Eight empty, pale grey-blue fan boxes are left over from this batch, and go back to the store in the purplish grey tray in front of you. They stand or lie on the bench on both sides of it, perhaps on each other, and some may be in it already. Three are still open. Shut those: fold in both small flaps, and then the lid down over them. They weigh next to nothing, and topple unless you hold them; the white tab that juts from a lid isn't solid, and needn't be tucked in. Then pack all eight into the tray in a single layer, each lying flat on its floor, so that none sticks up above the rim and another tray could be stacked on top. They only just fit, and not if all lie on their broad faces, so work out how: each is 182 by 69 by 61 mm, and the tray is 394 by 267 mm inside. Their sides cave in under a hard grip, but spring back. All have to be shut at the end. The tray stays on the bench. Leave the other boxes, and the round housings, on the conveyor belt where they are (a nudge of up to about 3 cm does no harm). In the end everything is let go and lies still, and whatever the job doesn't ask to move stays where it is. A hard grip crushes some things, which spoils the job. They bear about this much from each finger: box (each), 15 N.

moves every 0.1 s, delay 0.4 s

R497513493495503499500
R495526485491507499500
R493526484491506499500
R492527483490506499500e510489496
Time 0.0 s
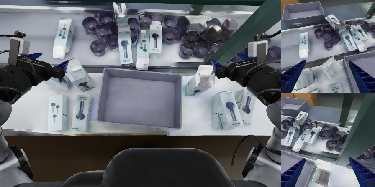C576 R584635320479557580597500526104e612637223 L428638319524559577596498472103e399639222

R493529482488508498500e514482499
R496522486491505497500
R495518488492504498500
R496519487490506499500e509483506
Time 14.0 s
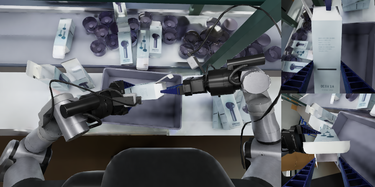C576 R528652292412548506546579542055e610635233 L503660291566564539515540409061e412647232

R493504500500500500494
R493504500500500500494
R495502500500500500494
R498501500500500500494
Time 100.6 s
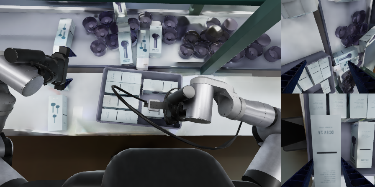C576 R532680275474597502508500600061e607616253 L434664319511589543522455587100e394622236

L474496499491494501500e496473509
L474497500491494502500
L473497498489494501500
L474495499490493501500
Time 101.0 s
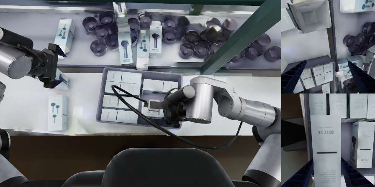C576 R532680275474596502508500600061e607616253 L423663318506596529514471595100e394617242

L487498499495496500500e500483506
L490499499496497500500e499482504
L484498498494496502500
L486498499495497501500
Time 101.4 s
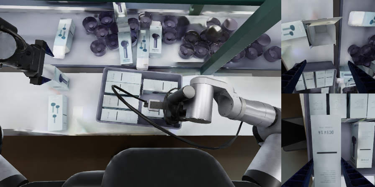C576 R532680275474596502508500600061e607616253 L412662318502599515506485599100e395608247

L489499499496498500500
L491499498496498500500e502487505
L493499499497498500500e502486504
L490498500498498502500
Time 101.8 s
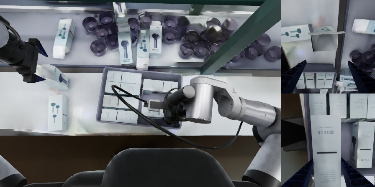C576 R532680275474596502508500600061e607616253 L407661317501600508501492600100e396603250

L493499500498498501500
Re500495502 L494499499498499500500
Re500495502 L494499499497499500500
L496499499e502490503
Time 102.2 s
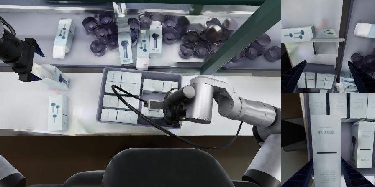C576 R532680275474596502508500600061e607616253 L403661317501600503498497600100e398599252

Le499491499
L496499499
hold
hold
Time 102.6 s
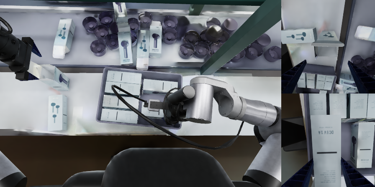C576 R532680275474596502508500600061e607615253 L402660317501600500497500600100e399598254

hold
hold
hold
hold
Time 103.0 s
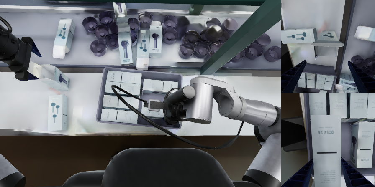C576 R532680275474596502508500600061e607615253 L401660317500600500496500600100e399597254

hold
R500515500 L500514500
R500530500 L500529500
R500522497 L501523499
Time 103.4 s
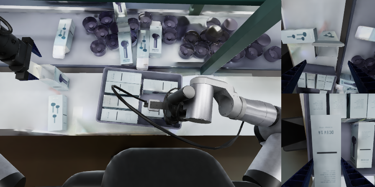C576 R532680275474596502508500600061e607615253 L401660317500600500496500600100e399597254

R500522498 L501522499500501500495
R499531501 L501529501501501500495
R500523498 L501522499499501500494
R500522498500500501500 L501521499499500500494
R499531501 L500529500500500501494e501509500
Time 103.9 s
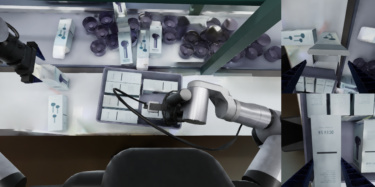C576 R532688275474596503508499600061e607619251 L401668317500600500496500600099e399600253

R501523497 L500523498500500501494
R500512498 L500507499500500500494
R499511501 L500500501500501500494
R499508499499500500514 L500500501500500500494
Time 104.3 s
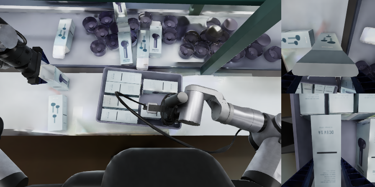C576 R532699276473596504508498600061e607623249 L401678317500600500496500600091e399604253

R500502499 L501501500500500500494
R499500500500500500496 L501501499500500500494
R500500501500500500494 L500501500500500500494
R500499501 L500500501500500500494
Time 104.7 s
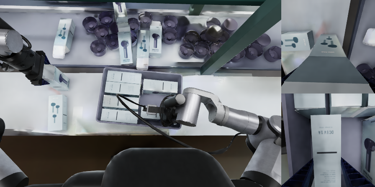C576 R532705275473596503508499600064e606626247 L401682317500600500496500600082e399605253

L500500501500500500494
R500493501 L501500500500501500494
R499487500 L500500500500500500494
R500475501e502494502 L500500500500500500494
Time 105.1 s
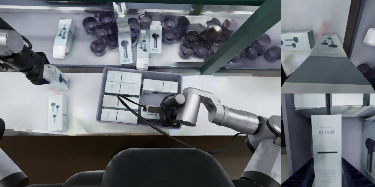C576 R532705275473596502508500600067e606626248 L401682317500600500496500600074e399605253

R500467501e503491503 L500500500500500500495
R499467502 L500500500500500500495
R493470510505499504509 L499500500500500500507
R487472518508499508509
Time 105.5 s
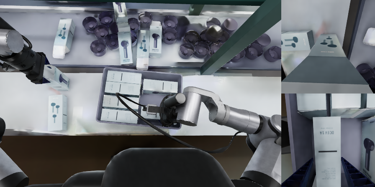C576 R532701275473596502508500600067e606625248 L401682317500600500497500600069e399605253

R487475518508499509505
R487469520509500510500 L500486500
R485462522510500512500 L500472500
R487459522512499513500 L506465502500494495500
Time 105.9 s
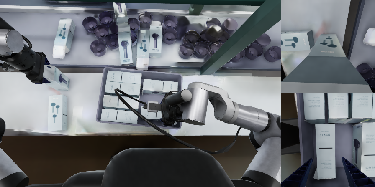C576 R530688277469595506508496600073e608621249 L401682317500600500497500600069e399605253

R490460519512499512500 L511466501498488489500
R492464515511500512500 L515468501497486488500
R493467513512500512500e514499480 L522470501497486487500
R495473510511500511500e512502479 L529476499497488487500
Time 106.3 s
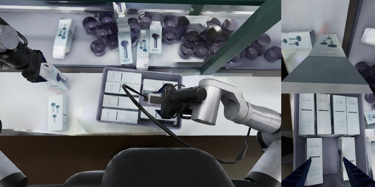C576 R524674286454587519509483598076e612617247 L402675317501600499495501600069e399602253

R496477509510500511500 L530480498497489488500
R498484507507500507500 L523486498498493492500e497491497
R500494502503500502500 L524490497498495493500e496492496
L529491495497493492500
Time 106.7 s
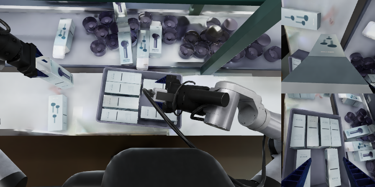C576 R520659293439573533512468594076e617615240 L410662316519598496476508597069e400598255

L532491495497493491500
L531493495497494491500
L534495495496494491500
L535496495496494491500
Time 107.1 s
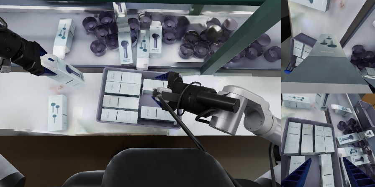C576 R519654295434565538515462591076e620615236 L421656315533594496466516593069e399596254

L523497497498497494500
L523499496498497494500
L532499495497494492500e496501494
L535500493496494492500e495502494
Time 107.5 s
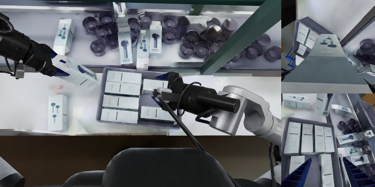C576 R519654295434564538515462591076e620615235 L435654313546589495459527587069e397598252

L521501494497497496500
L523502494497497494500
L532501495496494492500
L536502493495493491500
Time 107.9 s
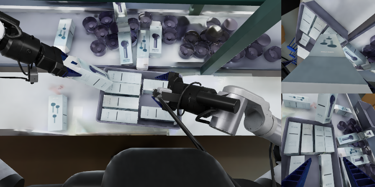C576 R519654295434564538515461591076e620615235 L447653312556583495456535583069e396599250

L523501495497496494500
L522503494496497494500
L531502494495493492500
L533503492495493492500
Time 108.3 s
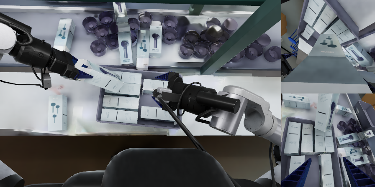C576 R519654295434564538515461591076e620615235 L458654309564577495453544577069e395602248

L532504491494493491500
L535505492493492490500
L527504493494494492500
L523503493494494493500
